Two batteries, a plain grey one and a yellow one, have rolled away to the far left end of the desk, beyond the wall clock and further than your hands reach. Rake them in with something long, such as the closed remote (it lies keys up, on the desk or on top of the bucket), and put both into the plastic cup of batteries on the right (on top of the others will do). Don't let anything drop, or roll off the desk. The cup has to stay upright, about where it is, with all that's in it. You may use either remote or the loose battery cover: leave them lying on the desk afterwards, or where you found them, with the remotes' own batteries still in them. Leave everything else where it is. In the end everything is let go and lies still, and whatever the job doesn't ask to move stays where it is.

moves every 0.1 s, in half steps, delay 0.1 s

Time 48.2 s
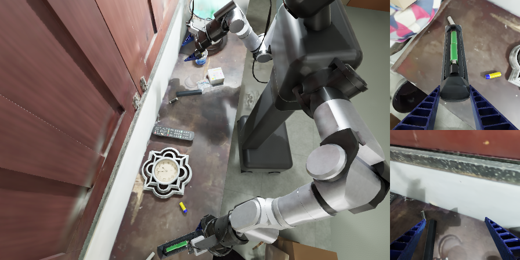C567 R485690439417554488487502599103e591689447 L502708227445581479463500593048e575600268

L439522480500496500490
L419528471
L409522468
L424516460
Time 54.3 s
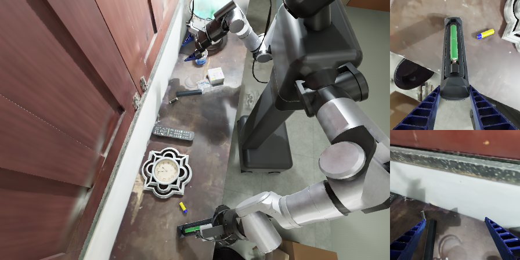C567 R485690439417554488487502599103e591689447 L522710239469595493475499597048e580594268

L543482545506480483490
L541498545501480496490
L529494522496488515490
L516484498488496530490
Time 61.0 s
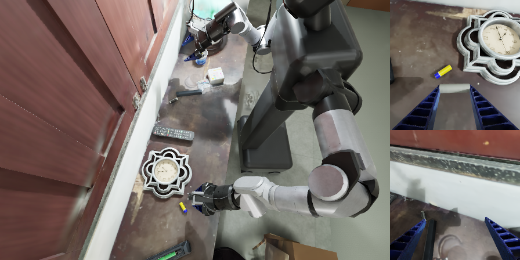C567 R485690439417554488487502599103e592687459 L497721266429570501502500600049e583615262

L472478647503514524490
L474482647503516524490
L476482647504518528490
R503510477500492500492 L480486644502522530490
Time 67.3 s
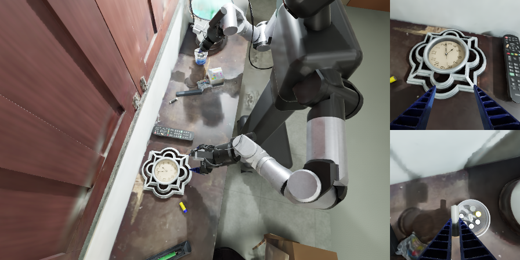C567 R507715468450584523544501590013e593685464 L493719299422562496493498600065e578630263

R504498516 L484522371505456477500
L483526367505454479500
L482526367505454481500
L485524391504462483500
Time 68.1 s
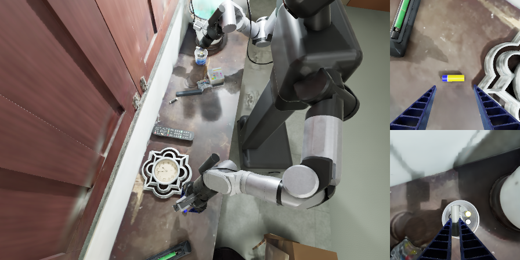C567 R508715472453585526548500588013e592683469 L489728257451581467445501584065e572628265

hold
hold
R510520517
R519540532
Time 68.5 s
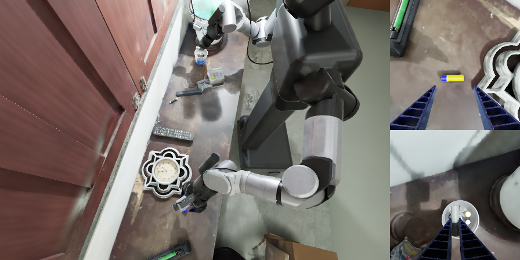C567 R508716473452584525548500588013e593683469 L489728257451581468445500584065e571629265

R521542533 L490536489
R515536522 L483572476
R508530511 L490564475
R505528505e510494511 L497538478
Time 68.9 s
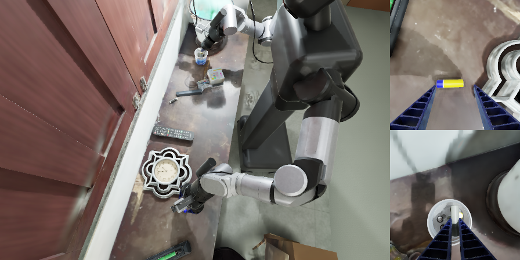C567 R511723477452584525548500588013e600683470 L487737256451581469446499584065e569635267

R502516502500502498514e502494512 L498516488498500500472
R502506500500500498505 L501506496498500500472
L502500498500500500484
L502500498500500500489
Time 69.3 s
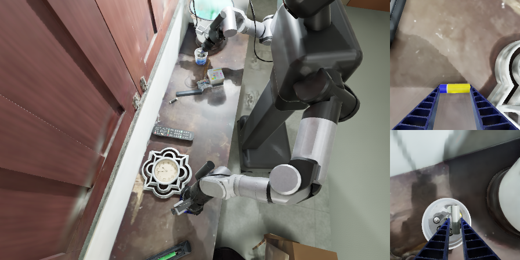C567 R511726478453585526548500587019e602682471 L486740254450581468446500584050e568638268

L502502498500500500488
L502502498500500500488
hold
R500478500 L506476511
R500454500 L512450525
R490436483503492506506 L507428550501506504490
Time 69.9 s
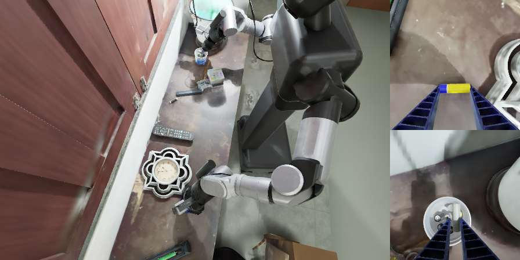C567 R512723477454585525548500588018e600682472 L488737255451581468445501584050e570636267

R485432464503484508506 L505420568499512508490
R475452425504468514510 L501436595498528516490
R467470396505456520508e508494511 L500456615497542523490
R472484383503452520511e512494511 L506472628495550525490
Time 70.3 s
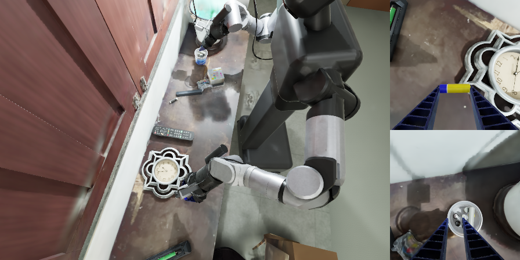C567 R507712466443580518532501595027e597681473 L488723270439575474458498591050e574628264

R474488385502452518508 L502472629494552529490e533524491
R476494384502452516506 L504478633496550529490e534540495
R476494384500452516500 L504482633498548529490
R478498384498452514500 L502486633496548531490
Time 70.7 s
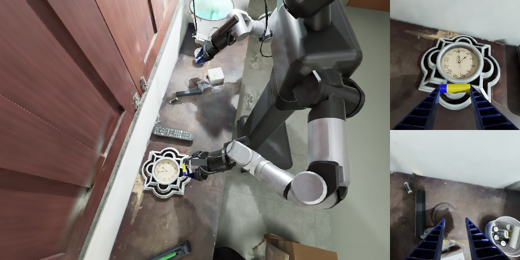C567 R501709441430571496496502600037e598681474 L487717297418558498496498600050e580633263

R481504381497452510500 L502490631496546533490
R482508383495452511500 L502496633497542535490
R482508383495452511500 L500500629497540537490e527602535
R482510387497454510500e460502487 L500506633499538536490e529608548
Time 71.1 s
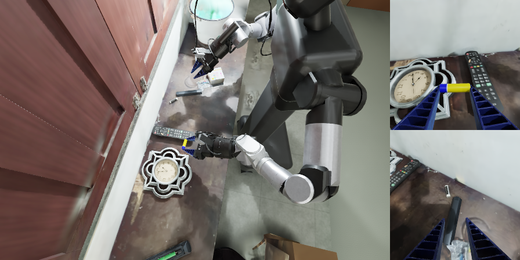C567 R497709415430564468460502592038e593680474 L487714327410534527531505595050e584648267

R480506384495454511500e449502483 L497508624497534537490
R489506433497474505500 L498508569499520520490
R492504457499482504500 L495510567499520520490
R496502472499488504500 L494502557497516519490
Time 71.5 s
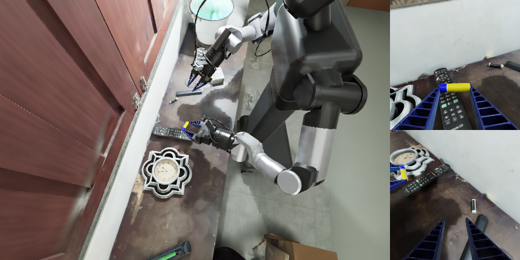C567 R494711396438559449437501578038e585680472 L487715349413514547549515586050e586665276

R493502463499486504500 L497508583497522523490
R494504473500488502500 L496504620497534537490
R497502490 L498510642495540539490
L493510612495532533490
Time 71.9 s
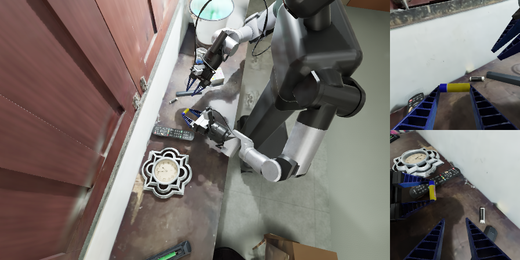C567 R493711390441557443431500572038e582680472 L487715371423497564561528574050e577673287

L492506590496526527490
L496504545498514514490
L495502509
hold
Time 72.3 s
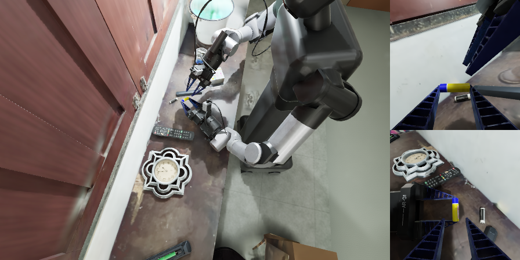C567 R493711390441557443430500572038e582680471 L487716386435487575566539564050e565676300

hold
L501496504
L501496504
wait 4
R484520484
R467540466
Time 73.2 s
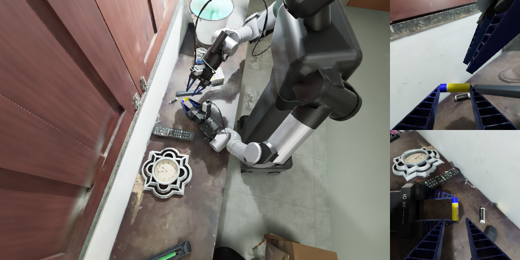C567 R492712390441557443430500572038e581680471 L487716386435487575566539564050e565676300

R470536470
R479524483
R489510493500500500462
R497502496498500500462
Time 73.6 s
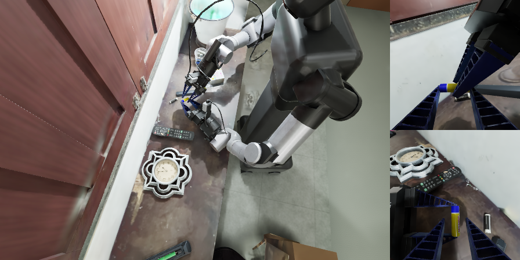C567 R487718385441558443430500572031e578681465 L487716386435487575566539564050e565676300

R498498498498500500476
R500500500500500500487
R500500500500500500487
R500498498498500500487
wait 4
L500500500500500500517
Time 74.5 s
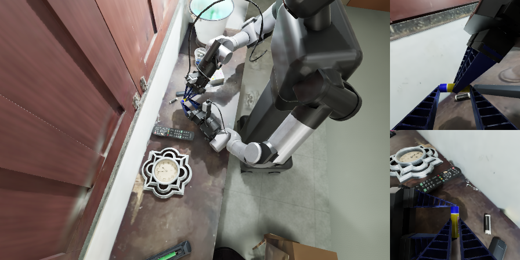C567 R487718385441557443430500572013e577681465 L487716386435487575566539564050e565676300

L500500500500500500517
L500500500500500500512
hold
hold
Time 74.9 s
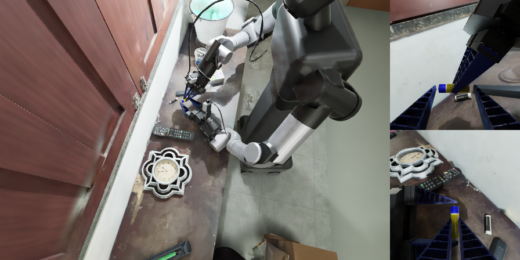C567 R487718384441557442430501572013e578681466 L487716386435487575566539564065e566676299

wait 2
R514486516 L524504470
R530468530 L550508440
R533466562503516495490 L560508427
R534470584503530494490 L560496435
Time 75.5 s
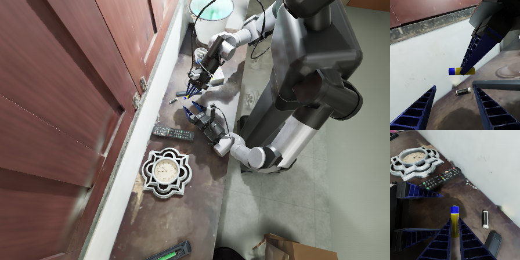C567 R491714389441558444432501573013e581681469 L493716378435486575566539564065e569674293

R529482605505542491490 L558488437
R524494618506554487490 L556482438
R523498618506556485490 L533490465
R524498616506554485490 L511500492
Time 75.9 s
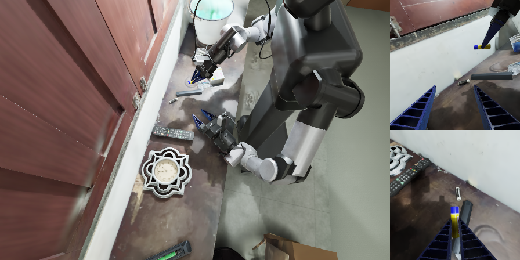C567 R497712412431565469461502592013e592682471 L504713366435487575566539564065e576669283

R523500620508544487490 L502500500
R525502620510534486490
R528506625514522486490e518488526
R529506621516512484490e519478538
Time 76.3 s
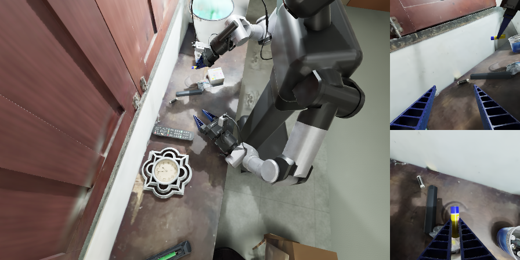C567 R502712437433574494489498599013e597682472 L504713366435487575566539564065e577668282

R530510627518502483490
R530510627520492485490
R528510611516494486490
R520508588512496488490
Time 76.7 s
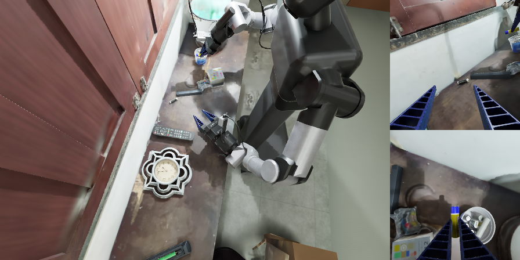C567 R508714462442582503486486598013e602675483 L504713366435487575566539564065e577668282

R509504547507498495490
R502502516
hold
hold
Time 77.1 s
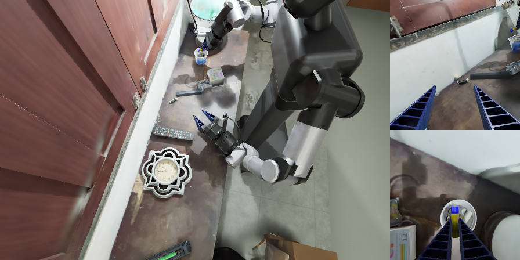C567 R510715470445583506484483597013e604671486 L504713365435487575566539564065e577668282

R502528502
R502556500
R506558497
R504542499
R502522500500500500514
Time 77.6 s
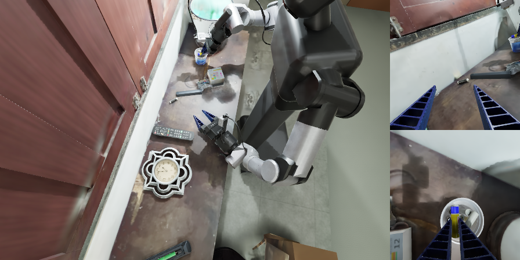C567 R510724470445583506484483597013e607673484 L504713365435487575566539564065e577668282

R502508500500500500507
hold
hold
hold
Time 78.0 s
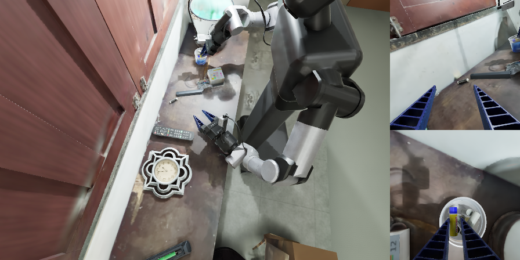C567 R510726470445583506484483597020e607673484 L504713365435487575566539564065e577668282

hold
R502466498
R501428496498502500500
R494424471491504505514
R497444446483506510514
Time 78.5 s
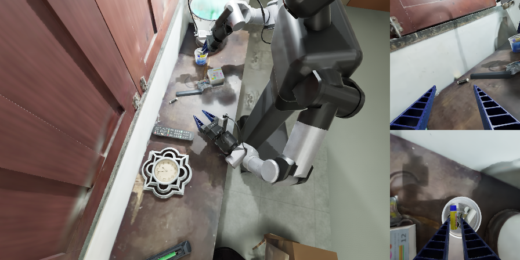C567 R511717468445584505485485598023e605673485 L504713365435487575566539564065e577668282

R501464421477510511526
R503472409473512512519
R502484439483504508510
R502496484
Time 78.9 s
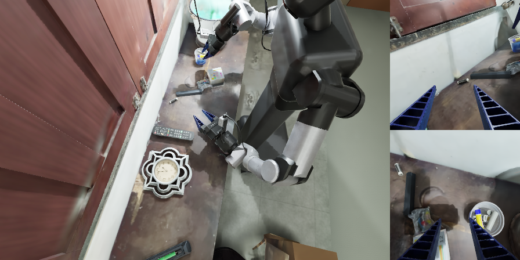C567 R511710453439579496493500600050e605677480 L504713365435487575566539564065e577668282

hold
hold
hold
hold
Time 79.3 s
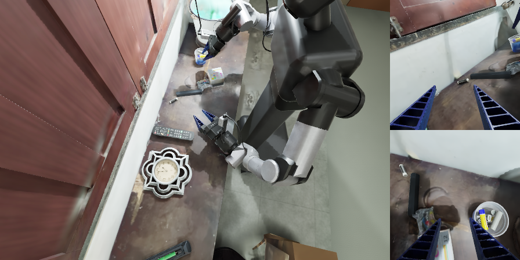C567 R511710452439579495493501600050e606677479 L504713365435487575566539564065e577668282

hold
hold
hold
hold
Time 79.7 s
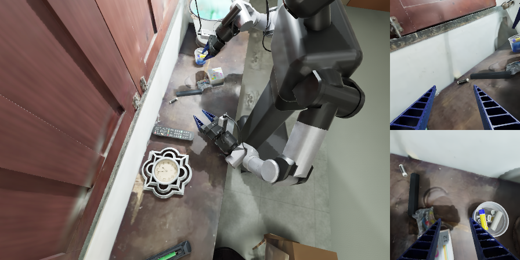C567 R511710452439579495493501600050e606677479 L504713365435487575566539564065e577668282

hold
hold
hold
hold
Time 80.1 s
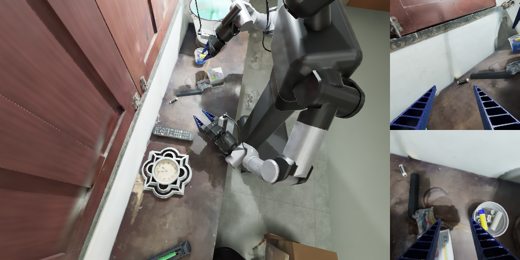C567 R511710452438579495493500600050e606677479 L504713365435487575566539564065e577668282

hold
hold
hold
hold
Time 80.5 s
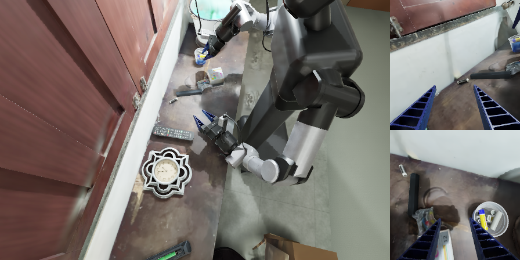C567 R511710452438579495493500600050e606677479 L504713365435487575566539564065e577668282

done
